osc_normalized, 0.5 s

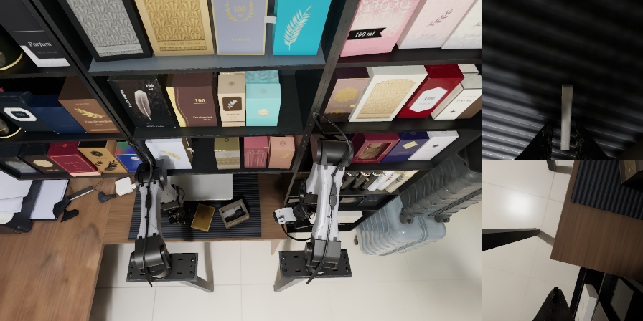R 194 -203 223, -10 33 -94, 97 24 -2, 0. L 274 282 16, -4 -1 -100, 33 -94 0, 18. Camera -111 -24 1339, 47 1 -88, -2 -100 -2

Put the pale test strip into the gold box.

[0.000, 0.000, 0.000, 0.000, 0.000, 0.000, 1.00, -0.005, 0.003, 0.004, -0.008, 0.005, 0.000, 0.89]
